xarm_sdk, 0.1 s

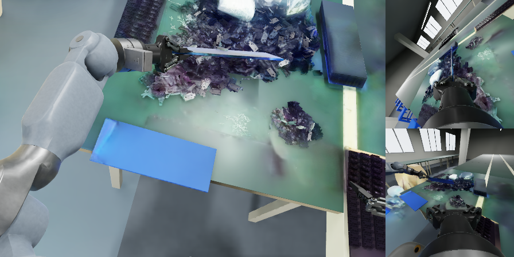R 304 -345 227, 79 22 -57, 27 -96 1, 103. L 686 23 141, 40 -81 -43, -72 2 -69, 7. Camera 149 198 853, 39 -21 -90, -8 -98 19
right.set_servo_cartesian([303.9, -344.9, 227.2, 178.8, -55.3, 16.8])
right.set_gripper_position(850)
left.set_servo_cartesian([685.6, 23.3, 141.0, -121.8, -35.2, -134.4])
left.set_gripper_position(56)

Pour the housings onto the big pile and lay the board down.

right.set_servo_cartesian([303.8, -344.9, 227.2, 178.8, -55.3, 16.9])
left.set_servo_cartesian([692.1, 24.3, 145.1, -124.7, -37.2, -132.6])
left.set_gripper_position(0)
